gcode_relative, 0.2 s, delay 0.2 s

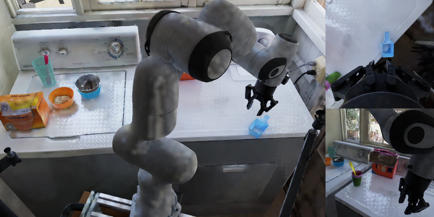R 410 -307 149, -5 9 -99, -54 -84 -4, 40. Camera -413 -142 959, 66 18 -73, 25 -97 -1

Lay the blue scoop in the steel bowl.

G91 G1 X-1.1 Y-1.9 Z-0.8 A-0.3 B-0.3 C-0.1 S39.7
